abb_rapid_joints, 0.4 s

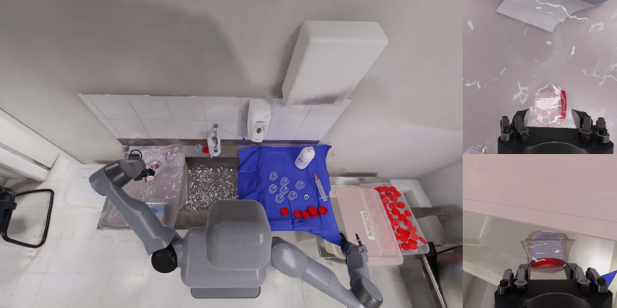R joints 45 -31 -121 68 130 -19 -2, 109 -777 203, 40 -22 -89, -90 -29 -34, 51. L joints 107 60 -12 -91 27 -23 -4, 459 517 421, 14 12 -98, -22 97 8, 68. Camera -20 -11 1637, 47 -2 -88, 0 -100 2
T_ROB_R: MoveAbsJ [44.6,-31.0,-121.2,67.7,129.8,-19.3,-1.7], vmax, fine, tool0;
T_ROB_R: g_MoveTo 51.5;
T_ROB_L: MoveAbsJ [107.0,59.6,-12.3,-91.1,27.3,-23.0,-3.6], vmax, fine, tool0;
T_ROB_L: g_MoveTo 67.7;

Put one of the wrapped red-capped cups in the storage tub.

T_ROB_R: MoveAbsJ [53.5,-29.9,-128.1,60.8,131.5,-21.8,-2.5], vmax, fine, tool0;
T_ROB_R: g_MoveTo 48.9;
T_ROB_L: MoveAbsJ [108.2,59.2,-12.6,-90.5,27.2,-22.4,-3.6], vmax, fine, tool0;
T_ROB_L: g_MoveTo 68.5;
